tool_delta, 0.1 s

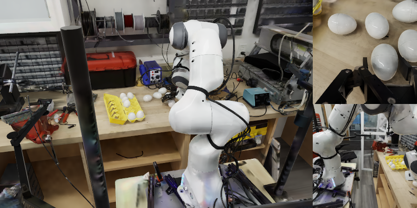R 66 748 1312, -52 69 50, 78 14 61, 57. Camera 772, 0 51 86, 100 0 0

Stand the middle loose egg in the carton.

R499501499500500500499
